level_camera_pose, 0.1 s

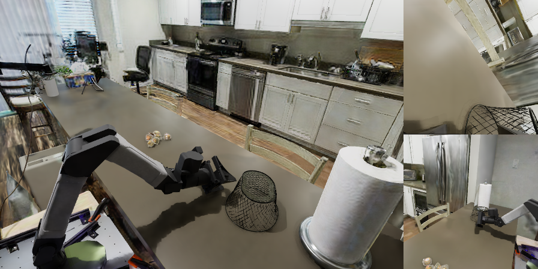R 113 536 598, 77 29 57, 52 -81 -29, 72. Camera 578, 2 48 88, 100 -3 0
R528634399577529557552419471072

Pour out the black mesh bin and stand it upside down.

R530629399579524556546417469074
